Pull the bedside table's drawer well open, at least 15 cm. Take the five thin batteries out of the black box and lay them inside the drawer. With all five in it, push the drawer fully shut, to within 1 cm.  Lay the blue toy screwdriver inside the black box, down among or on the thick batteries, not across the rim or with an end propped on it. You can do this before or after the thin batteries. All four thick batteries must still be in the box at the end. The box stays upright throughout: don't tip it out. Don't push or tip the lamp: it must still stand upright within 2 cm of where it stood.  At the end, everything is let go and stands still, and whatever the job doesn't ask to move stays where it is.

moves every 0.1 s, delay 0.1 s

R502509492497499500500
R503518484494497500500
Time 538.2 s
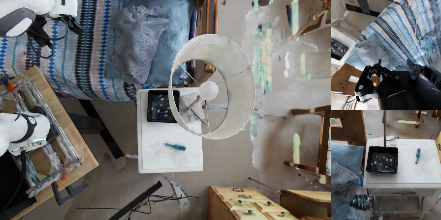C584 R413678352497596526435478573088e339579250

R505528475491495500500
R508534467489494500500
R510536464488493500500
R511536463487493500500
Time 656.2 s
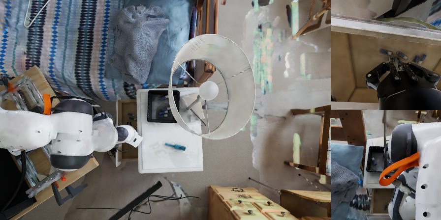C584 R447824248502600501486500599018e425654251

R497439506485502501500
R494425510478503502483
R492416516474505502483
R481428520475505501485
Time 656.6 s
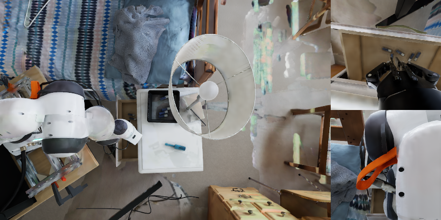C584 R446808249499599485486515598006e420642268

R471444520478506499494
R464461515481506498500
R460478508483505498500
R462488506485505498500
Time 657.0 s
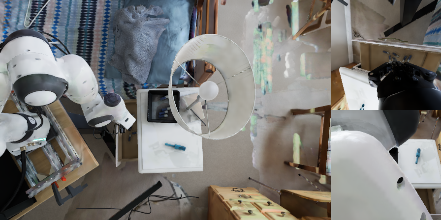C584 R437794256496594467488532594001e408630294

R464494508486504497500
R478497506490503496500
R480501506489503496500
R479503507488503496500
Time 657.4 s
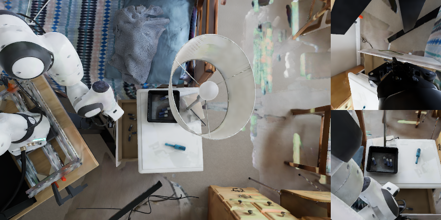C584 R421792260493589456490544589001e395630310

R475505509487503495500
R484505508490502495500
R491518506492501494500
R497532502494502495500
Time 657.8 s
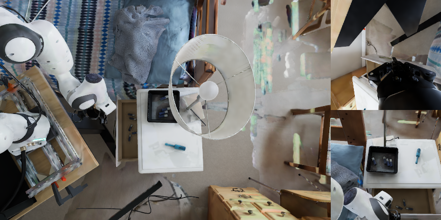C584 R411793263492584447491552585001e386634319

R502535500496502496500
R509545498497502496500
R515552498498501495500e506558511
R516547500499501495500
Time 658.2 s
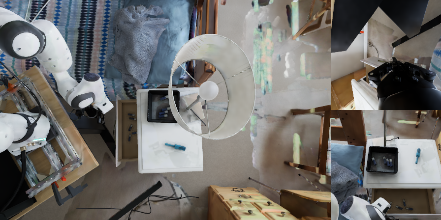C584 R408801262492582444491556583001e384642322

R523547501500501494500
R530546501501501492500
R540537503502501490500
R547528504503501488500
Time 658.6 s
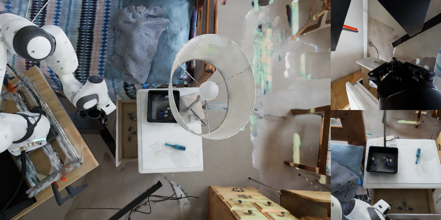C584 R411810261493582443493557582001e386652324

R556520505503500484500
R563515505503500480500
R554512504502499483500
R558511504502498480500
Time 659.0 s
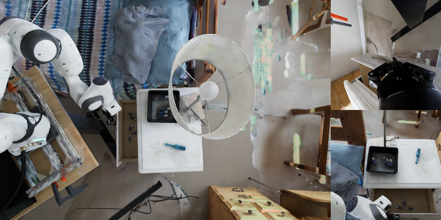C584 R421813261500583444500556583001e387657324

R565511505501498477500
R567511505501497476500
R572511505501496474500
R572511505501496474500
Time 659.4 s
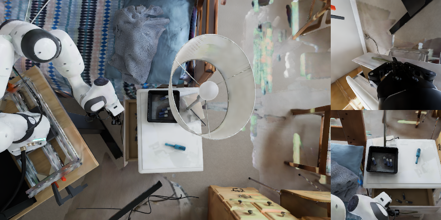C584 R432814261512582445510555583001e384663325

R570510505502496475500
R558509506501495480500
R553508506502495482500
R549506507502495484500
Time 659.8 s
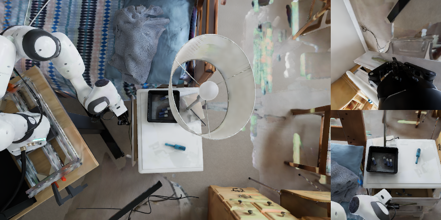C584 R442815260524580444518553583001e380670327

R547505508502496485500
R545504508502496486500
R542503509502495487500
R539503509502495487500
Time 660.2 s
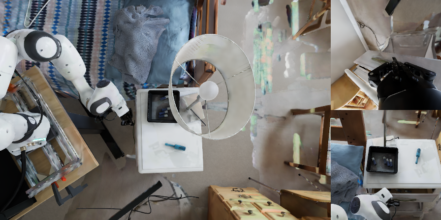C584 R448816260530577445522551583001e377676327

R537503509501495488500
R536502509501495488500
R536502510501495489500
R533502510502495490500
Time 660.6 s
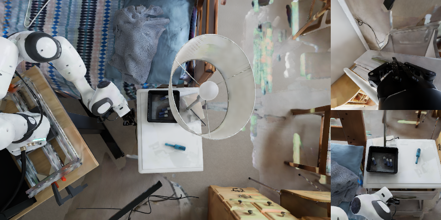C584 R452816259534576444525550583001e376679327

R530502510502495491500
R527501510502495492500
R526500510502495493500
R525500510502495493500
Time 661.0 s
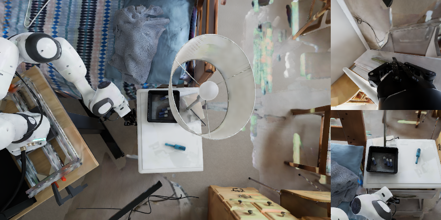C584 R453817259536575444526549583001e375681327

R525500511502495493500
R523500510501496494500
R517500509501497495500
R509500507501498497500
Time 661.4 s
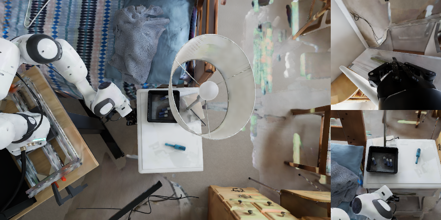C584 R459817261541574446526547584001e374684326

R504499504
R503498501
R502497500
R502497500
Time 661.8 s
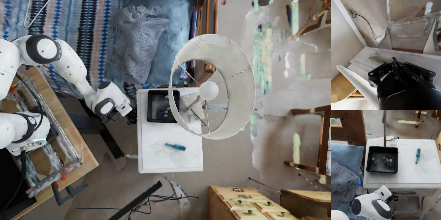C584 R459817262543573447525547585001e373685327

R502497500
R502497500
R502497500
R502497500
R502497500
R502497500
R502497500
R492493502
R482489504
R470475508501500505500
R458460512501501511500
R452444510502502519500
R448433509504503527500
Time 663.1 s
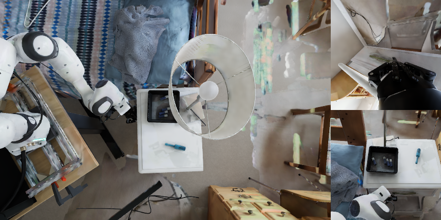C584 R457810265544574449523546586001e373677328

R452448505504504525540
R455445495508505527540
R459442488510505529540
R464437479513505530535
